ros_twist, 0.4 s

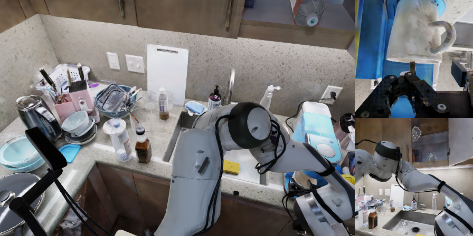R 514 -333 136, 89 11 -44, -16 98 -10, 55. Camera -107 -10 977, 67 23 -70, 33 -95 0

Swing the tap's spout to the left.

twist: {linear: {x: -0.030, y: 0.116, z: 0.077}, angular: {x: 0.00, y: 0.09, z: 0.01}}
gripper: {position: 0.056}
